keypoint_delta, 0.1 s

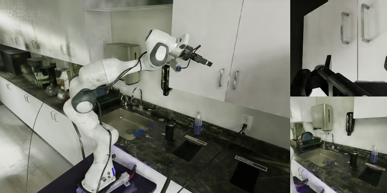R 330 204 947, 91 41 7, -7 0 100, 87. Camera 1048, 0 38 92, 100 0 0

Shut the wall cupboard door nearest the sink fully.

done
